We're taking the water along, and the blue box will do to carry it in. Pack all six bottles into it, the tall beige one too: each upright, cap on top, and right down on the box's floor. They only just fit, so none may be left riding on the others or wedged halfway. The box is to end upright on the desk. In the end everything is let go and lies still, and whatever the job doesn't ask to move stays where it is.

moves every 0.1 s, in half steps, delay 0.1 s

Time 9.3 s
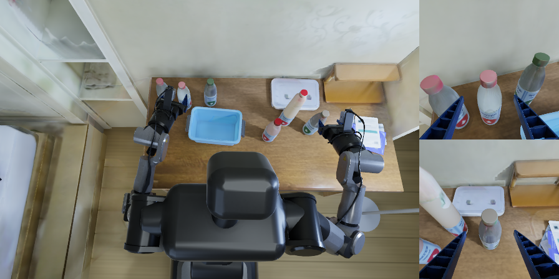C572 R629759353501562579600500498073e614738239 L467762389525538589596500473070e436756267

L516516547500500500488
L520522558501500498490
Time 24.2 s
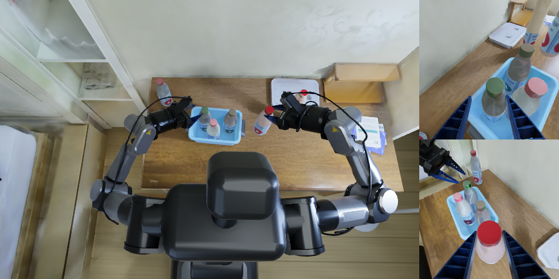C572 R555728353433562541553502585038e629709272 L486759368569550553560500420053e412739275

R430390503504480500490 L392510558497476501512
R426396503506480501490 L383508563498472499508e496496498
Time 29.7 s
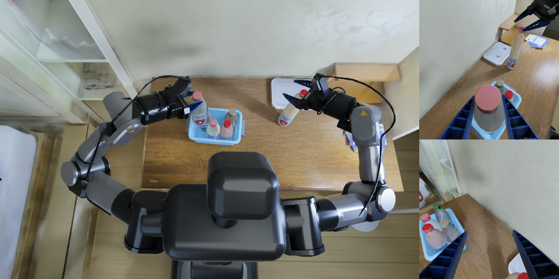C572 R582726374432541561566498575069e629714269 L493708355571551548556499417038e401709291

R602546474499510506500 L501494503e492488494
R595554466499510506500
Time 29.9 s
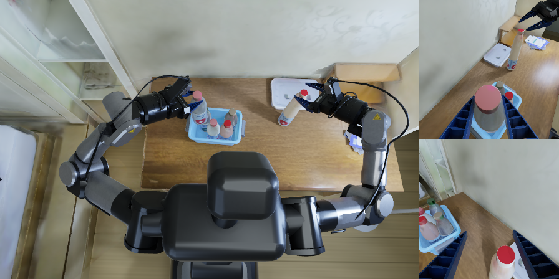C572 R594729373434539564569498573069e629717266 L493707355571551548556500417038e401708291

R568550467500506504500
R547540475498504504500
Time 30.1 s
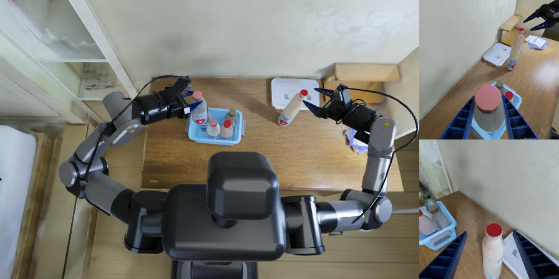C572 R603734370435538566571498571069e628719263 L493707355571551548556500417038e401707291

R519522487
R505510494
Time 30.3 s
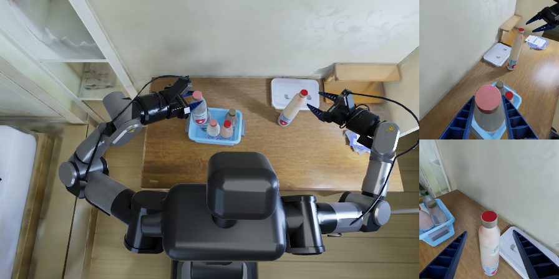C572 R607737368436537567572499570069e628720261 L493707355571550548556500417038e401707291

R497504497
R497504497
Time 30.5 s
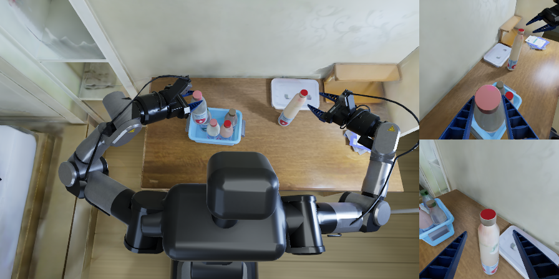C572 R607737368436537567572499570069e628720261 L493707356571550548556500417038e401707291

R497504497
R497504497
R499504497
R499504497
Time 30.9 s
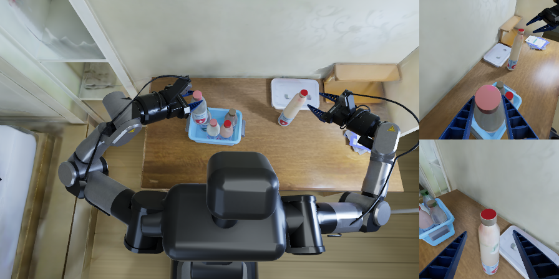C572 R607737368435537567572500570069e628720261 L493707356571550548556500417038e401707291

hold
hold
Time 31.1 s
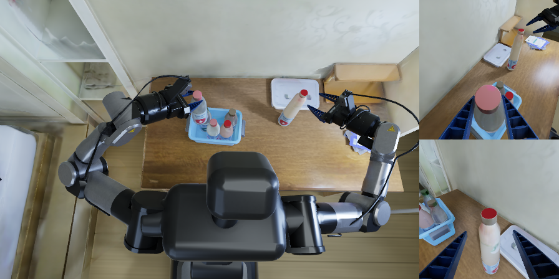C572 R607737367435538566572500570069e628720261 L493707356571550548556500417038e401707291

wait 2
R489506510 L499516497
R479512521 L499534497
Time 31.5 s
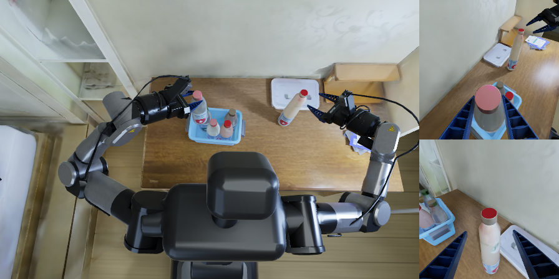C572 R606738368435538566572500570069e628720261 L493707355572550549556500417038e401708290

R466518535502500501487 L495572496
R458520544502500501487 L494600493
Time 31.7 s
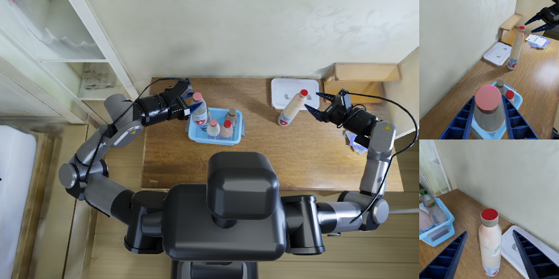C572 R603740371435537566572500570064e627722264 L493713356572550549556501417038e400712287

R461518537500500500488 L495618491497500501490
R471510531500500500494 L497618492
